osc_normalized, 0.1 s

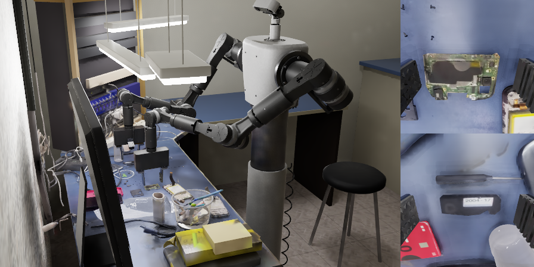R 587 -286 43, 0 0 -100, 100 -1 0, 74. L 546 -16 29, 0 -1 -100, -100 -5 0, 71. Camera 942 1680 875, -32 -88 -34, -94 34 0

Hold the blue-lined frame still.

[0.000, 0.000, 0.000, 0.000, 0.000, 0.000, -0.85, 0.000, 0.000, 0.000, 0.000, 0.000, 0.000, -0.79]
